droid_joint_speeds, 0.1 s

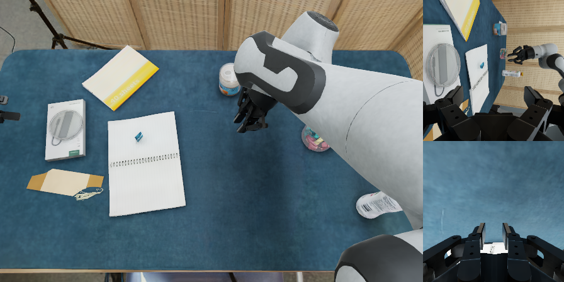R joints 5 28 5 -106 25 121 23, 573 -65 117, -23 37 -90, -94 -31 11, 25. L joints 39 65 16 -55 -64 58 2, 551 536 158, 7 -96 -26, 2 -26 97, 85. Camera 234 -14 824, 37 3 -93, 7 -100 -1

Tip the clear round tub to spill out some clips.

[-0.21, -0.01, -0.09, -0.01, 0.10, -0.17, -0.10, 0.71, 0.00, 0.00, 0.00, 0.00, 0.00, 0.00, 0.00, 0.00]
